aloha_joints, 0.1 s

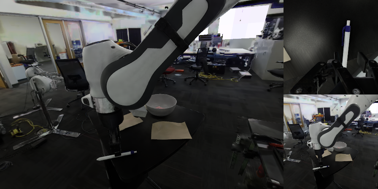R joints 13 43 3 -93 -4 135 -21, 660 188 41, -2 -1 -100, -63 78 0, 40. Camera 417 452 401, 41 -81 -42, -90 -44 -5
[0.226, 0.744, 0.057, -1.624, -0.067, 2.356, -0.374, 0.45]

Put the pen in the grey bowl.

[0.238, 0.760, 0.049, -1.620, -0.054, 2.388, -0.352, 0.45]
